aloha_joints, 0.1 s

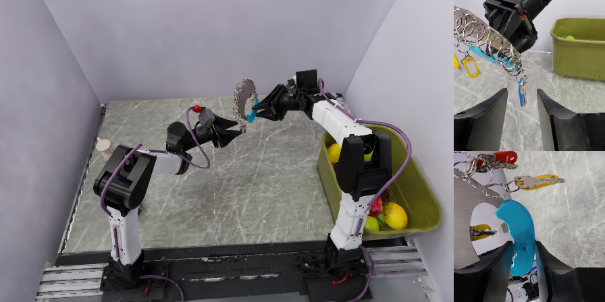R joints 7 112 93 -20 -39 58, 483 -115 221, 51 70 -50, -23 -45 -86, 27. L joints -25 116 60 72 47 -10, 406 -30 221, 27 -94 20, -96 -28 -3, 38. Camera -141 19 881, 57 -2 -82, -6 -100 -2
[-0.443, 2.028, 1.053, 1.255, 0.819, -0.180, 0.45, 0.115, 1.954, 1.617, -0.353, -0.686, 1.017, 0.32]

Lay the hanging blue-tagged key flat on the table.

[-0.458, 2.076, 1.091, 1.213, 0.810, -0.186, 0.44, 0.115, 1.954, 1.617, -0.353, -0.686, 1.017, 0.00]
